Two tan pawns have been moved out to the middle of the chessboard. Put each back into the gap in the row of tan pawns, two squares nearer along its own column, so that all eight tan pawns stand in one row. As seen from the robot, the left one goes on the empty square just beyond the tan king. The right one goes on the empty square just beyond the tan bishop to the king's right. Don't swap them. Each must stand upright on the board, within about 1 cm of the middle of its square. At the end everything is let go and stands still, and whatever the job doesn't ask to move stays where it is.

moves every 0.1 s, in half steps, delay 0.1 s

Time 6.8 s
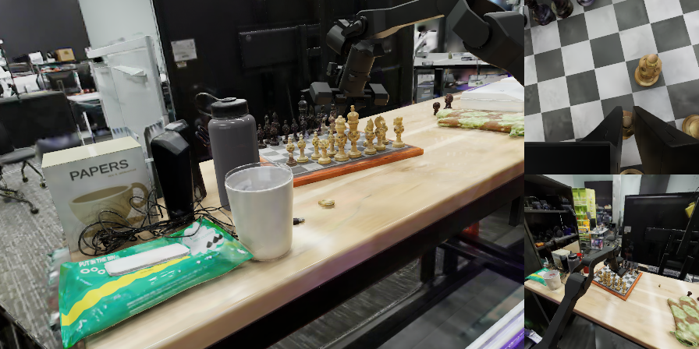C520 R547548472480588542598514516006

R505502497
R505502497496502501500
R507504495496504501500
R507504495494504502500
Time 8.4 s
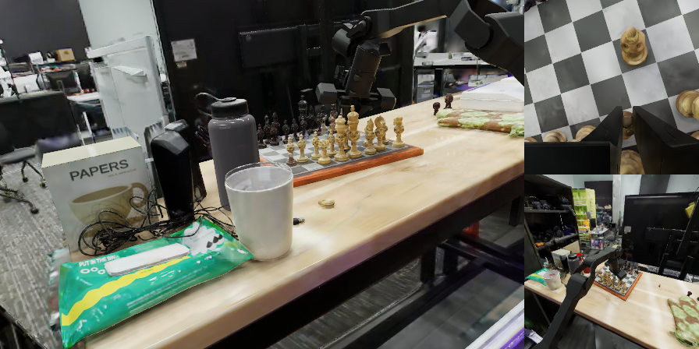C520 R550550469480592535598518508006

R499500498500500500517
R500500500500500500511
hold
hold
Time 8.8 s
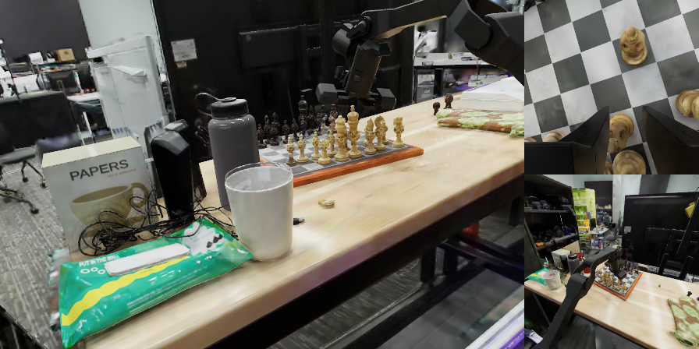C520 R550550469480592535598518508022

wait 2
R503492508504500502500
R505484518510500503500
R505484518510500500500
R504484519512504496500
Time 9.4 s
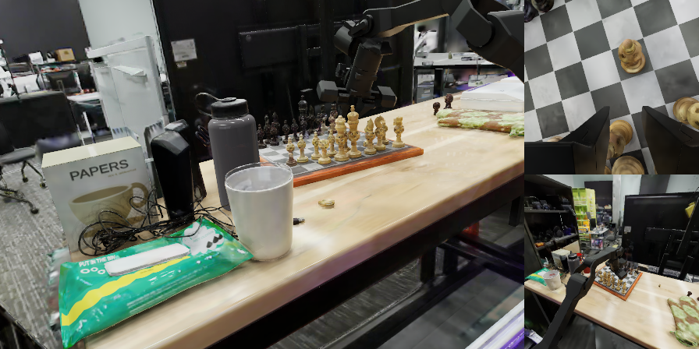C520 R551548472479590539598519508022

R502484523516506491500
R500488514511504495500
R500492510508502494500
R497498510508502494500
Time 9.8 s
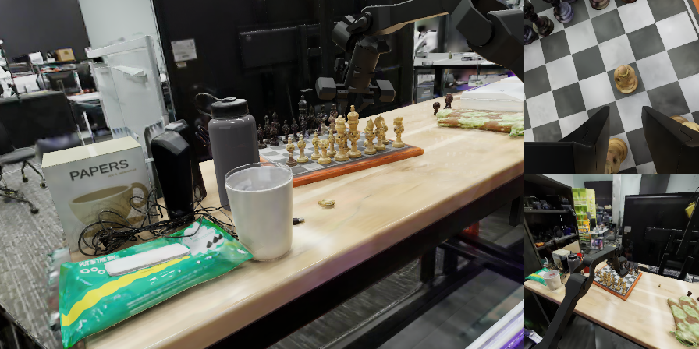C520 R551546475484587546599514507022

R496496512510502493500
R495498511508502494500
R497498510508502494500
R499498508508504494500
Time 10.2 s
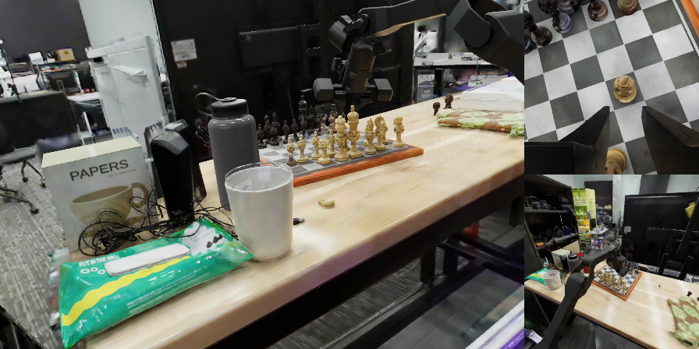C520 R551545478489585552599510506022

R499500506505502497500
R498500504505502497500
R497500507508502494500
R497502510510504493500
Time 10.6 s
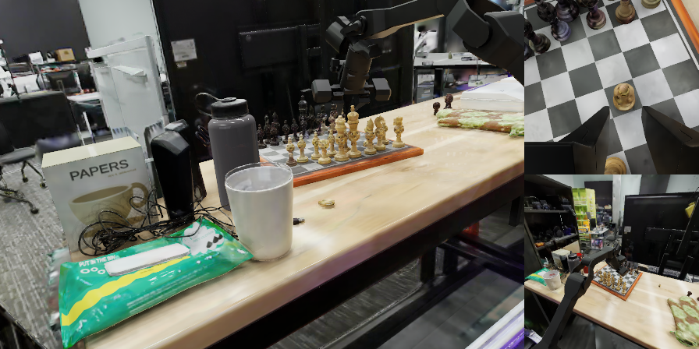C520 R551545479493583556600506505022

R497500510511504495500
R496502508509502496500
R497504507508502494500
R499500508508502494500
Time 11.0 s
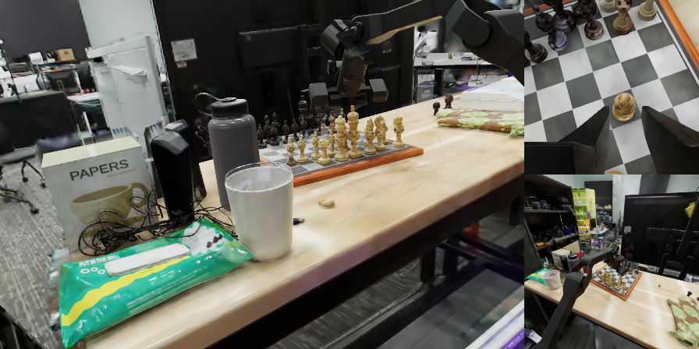C520 R550546481496579561600502503022

R500502510511504495500
R499502506509502496500
hold
hold
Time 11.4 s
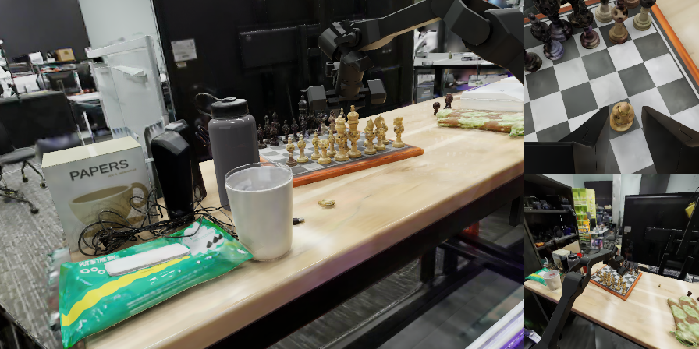C520 R550546482500575566600499501022

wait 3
R500504503
R499506506
R499508506
R499508506
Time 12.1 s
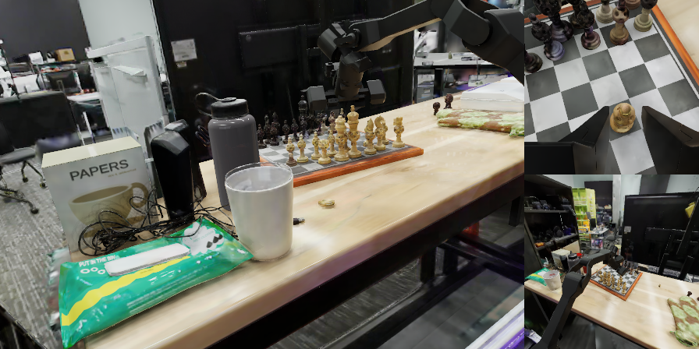C520 R550547483500575566600499502022

R499508506
R500508507
R499508506
R500504503
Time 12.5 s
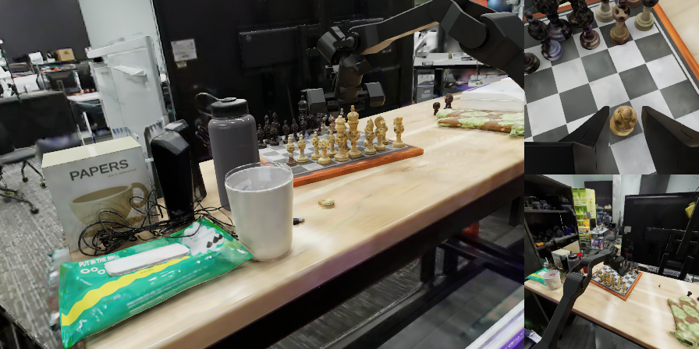C520 R550548484500575566600499502022

R501506504
R502506506
R500508507
R499506506
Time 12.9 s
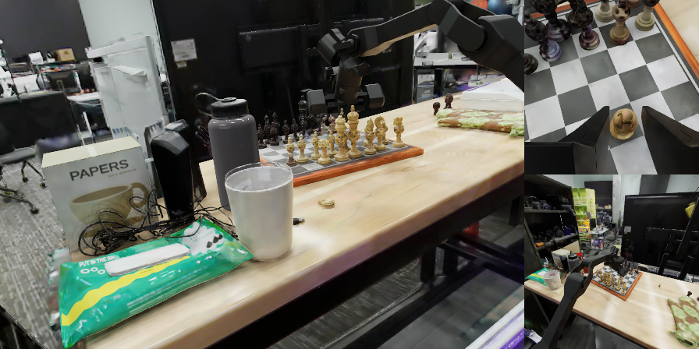C520 R550549485500575566600499502022

R500504503502500499495
R501502502502500499495
R501504502502500499491
R498500501500500500493
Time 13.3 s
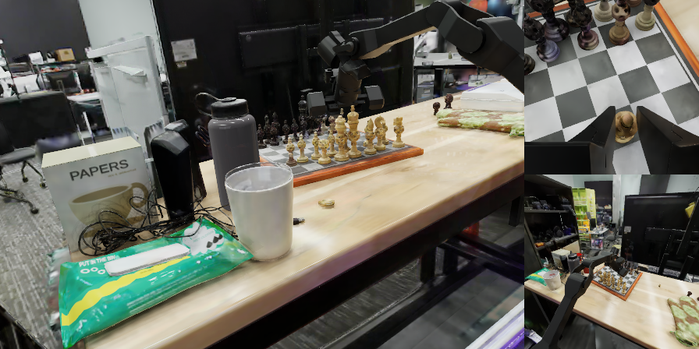C520 R550550485500575566600499502014

R500500500500500500493
R500498500500500500495
R500502500500500500495
R500500500500500500495
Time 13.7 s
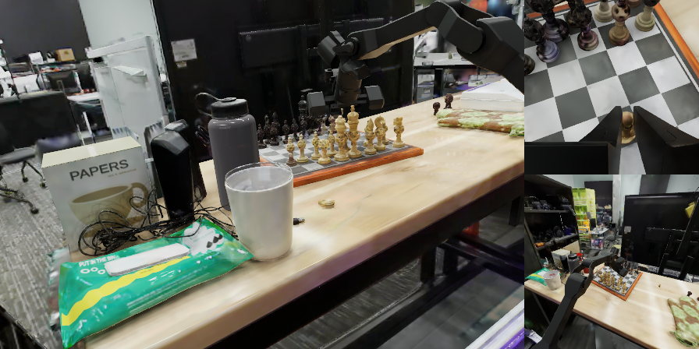C520 R550550485500575566600498502007

R500500500500500500495
R500500500500500500495
R500500500500500500505
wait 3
R500494497
R502486496497500500500
R508488487490502500500
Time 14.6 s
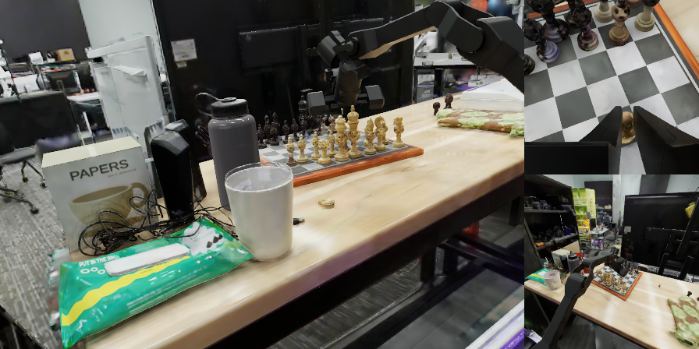C520 R550549485500575566600498502007

R511492477487504499500
R513500476487502499500
R508500484491502501500
R507496485491502501500
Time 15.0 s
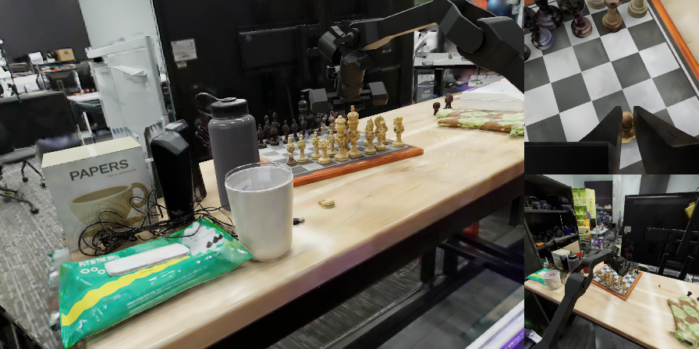C520 R552548481502580560600498500007

R507500485491502501500
R508498484493502500500
R507502485493502500500
R508500487493502500500
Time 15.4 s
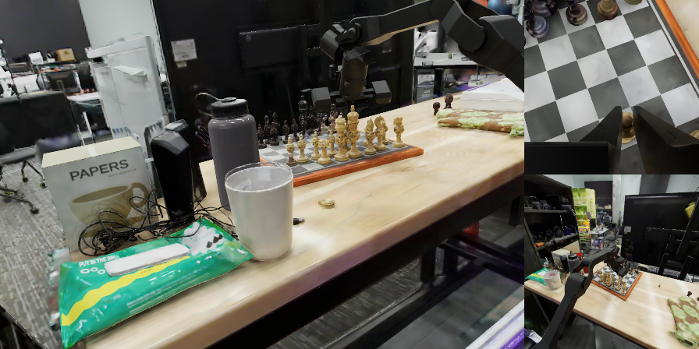C520 R553548478502583555600498499007

R508500487493502500500
R503498490
R504498492496500501500
R504500492496500501500
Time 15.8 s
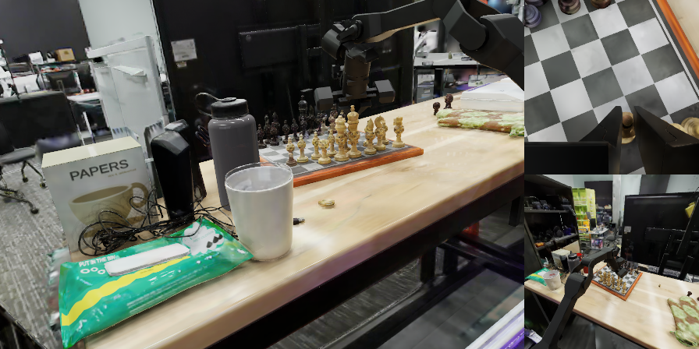C520 R555548476503585552600498498007

R504500492496502501500
R504502492496502501500
R504502492
R504502492496500501500
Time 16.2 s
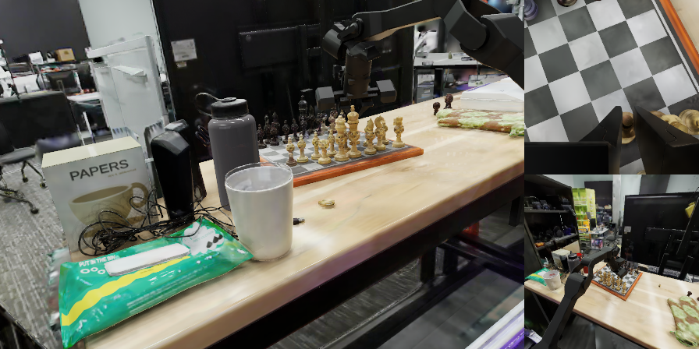C520 R555549474503587549600498498007

R504502492494500499500
R504498492496502501500
R503500493
R502504496497500500500
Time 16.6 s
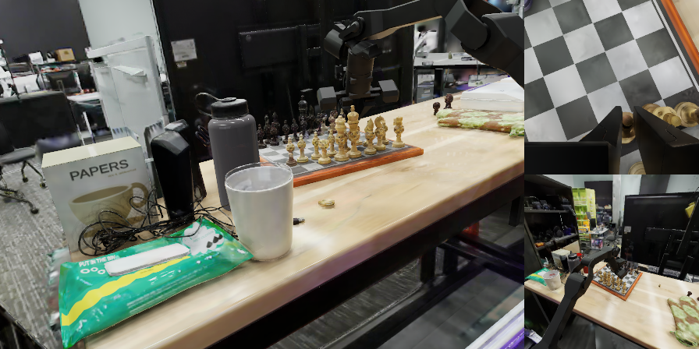C520 R556549472504588546600498497007

R500506497
R502506499497500500500
R502506499
hold
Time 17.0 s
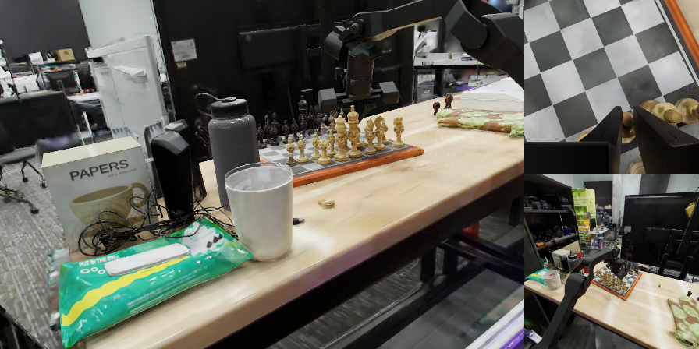C520 R556550472504589545600497497007

hold
hold
R500500500500500500516
R498500501500500500516
R500500500500500500510
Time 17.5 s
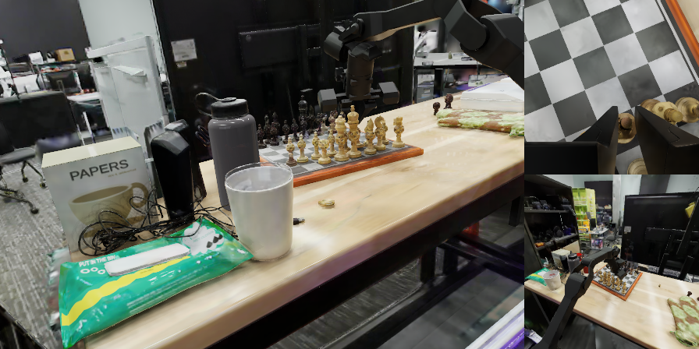C520 R556550472504589545600497497018

hold
hold
hold
hold
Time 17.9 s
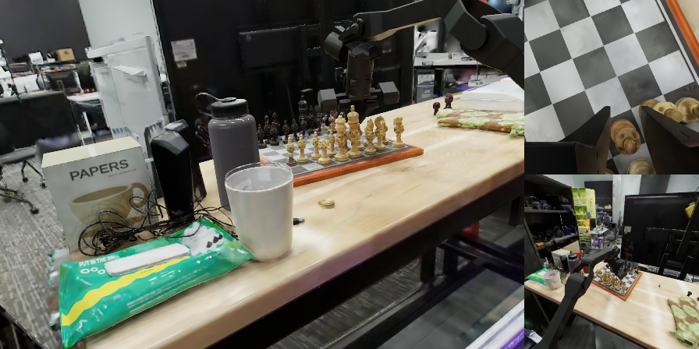C520 R556550472504589545600497497021

R500490500501498502500
R498482501
R497474500506492501500
R497472500504486499500
R496472498507482500500
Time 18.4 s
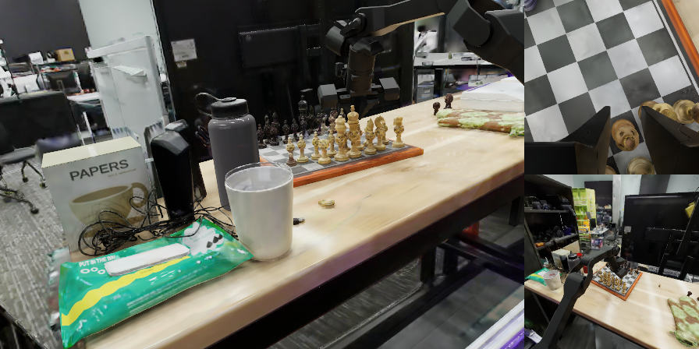C520 R556547472502588547600498500021

R495470496508482501500
R495474496508482501500
R496472498508482501522
R498472497507482500522
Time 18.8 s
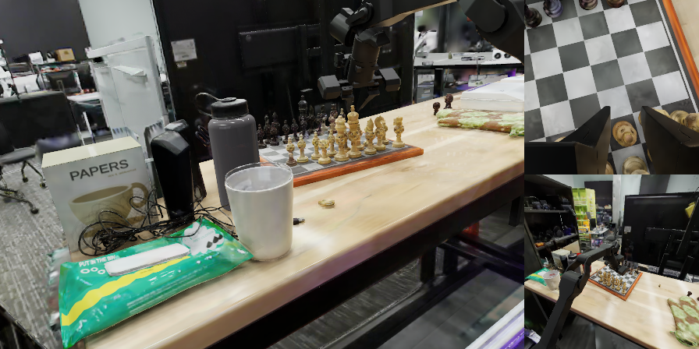C520 R555541472495586551599499513027

R495470496508482501511
R497470495508482501528
R498470497508480501529
R496472498508482501517
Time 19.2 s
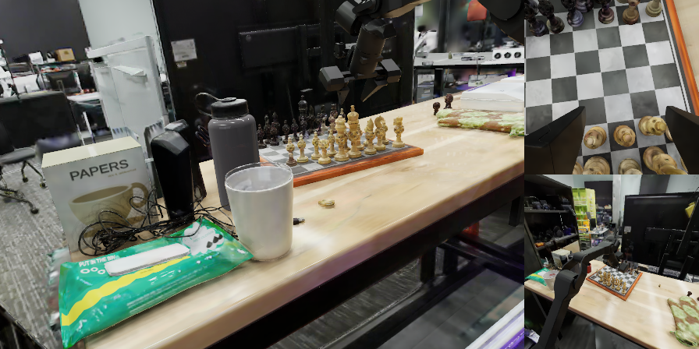C520 R554535471487582555597498526066

R499478498506486501510
R499484498504488499512
R500490500503494500507
R501496502
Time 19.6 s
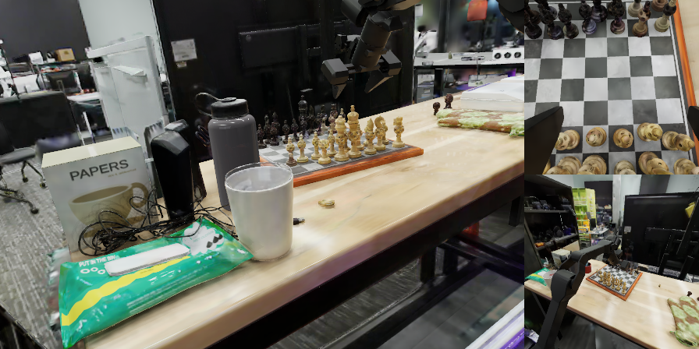C520 R553530471480580557593497536086

hold
hold
hold
hold
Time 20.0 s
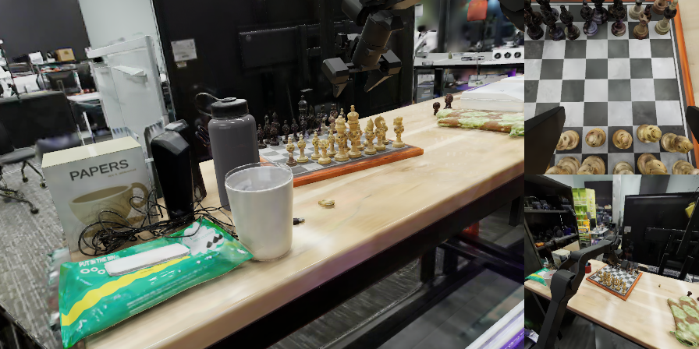C520 R553530471480580557594498535086

hold
hold
hold
hold
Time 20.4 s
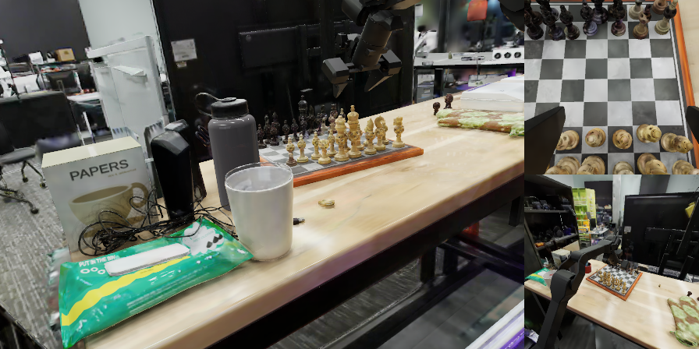C520 R553530471480580557594498535086

hold
hold
hold
hold
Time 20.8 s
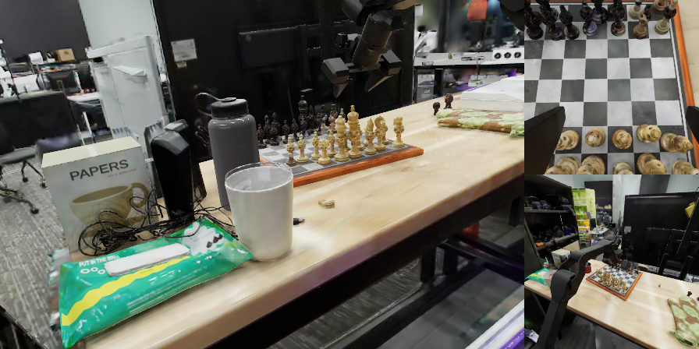C520 R553530471480580557594498535086

hold
hold
hold
hold
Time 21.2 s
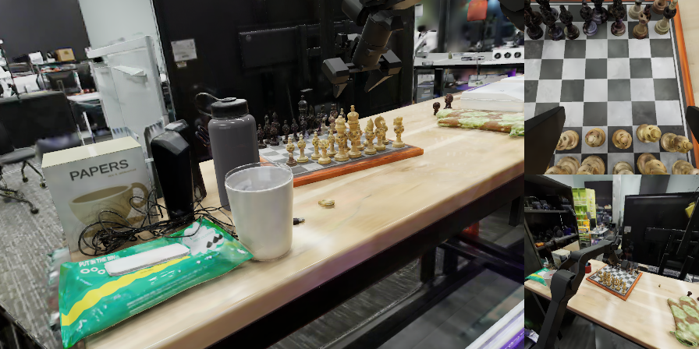C520 R553530471480580557594498535086

done
